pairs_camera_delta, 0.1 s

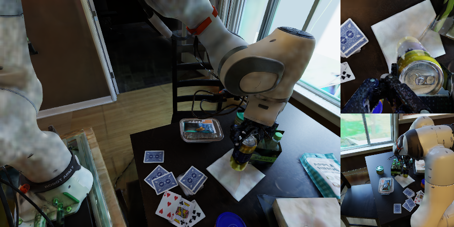R 248 103 545, 1 76 65, 98 -14 14, 59. Camera 629, -3 -76 -65

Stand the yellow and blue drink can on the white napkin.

position x=+0 y=+26 z=+20 rotation rx=+0.1 ry=+1.1 rz=-0.6 grip=-40
